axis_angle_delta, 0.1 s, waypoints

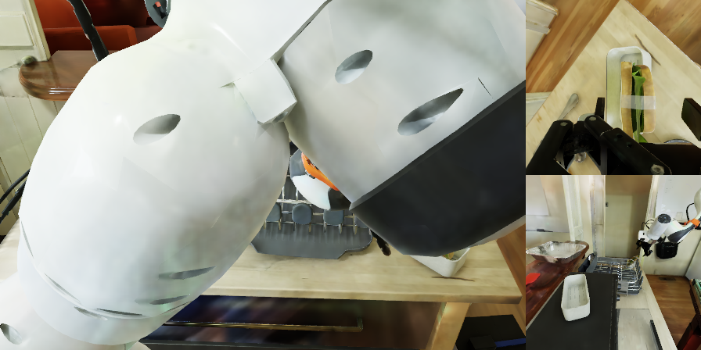R 516 -216 173, 35 -49 -80, -79 31 -53, 72. Camera -154 -254 713, 72 35 -60, 43 -90 -2

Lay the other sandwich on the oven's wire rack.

position: -0.1 0.7 -0.8; rotation: 0.15 0.55 0.82 2.0; gripper: 7.2
